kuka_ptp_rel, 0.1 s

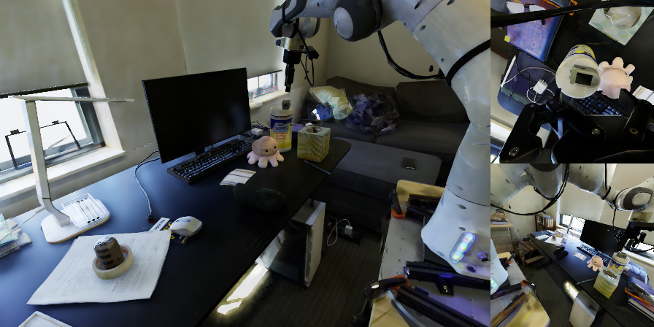R joints -18 46 -34 -64 31 112 -77, 631 -479 301, 17 -5 -98, -45 88 -12, 88. Camera 154 598 499, 51 -74 -44, -84 -54 -5

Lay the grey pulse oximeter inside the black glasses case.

PTP_REL {A1 0.19, A2 0.77, A3 -0.06, A4 -0.47, A5 0.53, A6 1.08, A7 1.81}
